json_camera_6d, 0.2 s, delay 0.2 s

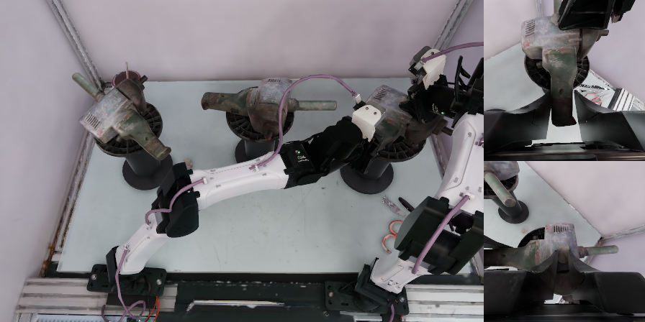R 390 -143 835, -44 -39 81, 74 -67 7, 24. L 300 -33 852, 77 -34 54, 63 57 -53, 47. Camera 967, -4 -52 -85
{"right": {"position": [0.390, -0.143, 0.835], "rotation": [-0.515, -0.628, -0.583, 0.738, -0.671, 0.072], "gripper": 0.024}, "left": {"position": [0.300, -0.033, 0.852], "rotation": [0.126, -0.748, -0.652, 0.627, 0.569, -0.532], "gripper": 0.047}}

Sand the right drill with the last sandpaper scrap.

{"right": {"position": [0.410, -0.127, 0.830], "rotation": [-0.464, -0.683, -0.564, 0.786, -0.611, 0.093], "gripper": 0.000}, "left": {"position": [0.298, -0.034, 0.853], "rotation": [0.134, -0.747, -0.651, 0.629, 0.572, -0.527], "gripper": 0.001}}
